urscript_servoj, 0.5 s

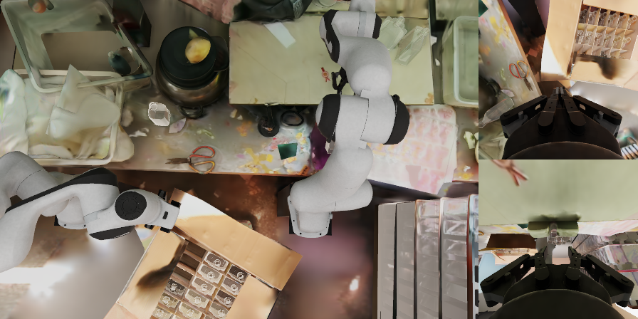R joints 6 16 -16 -113 -6 79 -54, 370 -569 215, -77 -2 -64, 0 -100 3, 47. L joints -38 -44 -53 -140 -36 107 -6, -69 70 294, -1 0 -100, -95 32 1, 1. Camera -89 -187 1456, 17 1 -99, 4 -100 0
servoj([0.1064, 0.2794, -0.2786, -1.9742, -0.0967, 1.3817, -0.9429]) # right
rq_move(114) # right
servoj([-0.6570, -0.7621, -0.9291, -2.4498, -0.6275, 1.8664, -0.1110]) # left
rq_move(251) # left

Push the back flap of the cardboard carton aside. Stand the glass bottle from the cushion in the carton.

servoj([0.0968, 0.2638, -0.2701, -1.9975, -0.1082, 1.4104, -0.9571]) # right
servoj([-0.6256, -0.7122, -1.2872, -2.2715, -0.7393, 1.9285, -0.3424]) # left
rq_move(254) # left
